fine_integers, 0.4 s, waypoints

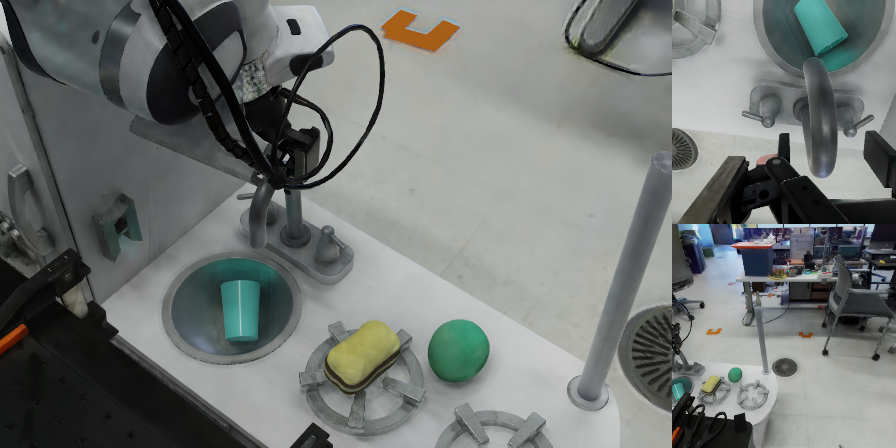R 613 182 168, 17 3 -98, -22 98 -1, 56. Camera 135 -335 878, 50 44 -75, 66 -75 0
61275,18160,16843,-3247,29495,179,5558

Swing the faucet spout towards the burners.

62120,18276,15594,-3276,29515,260,5209
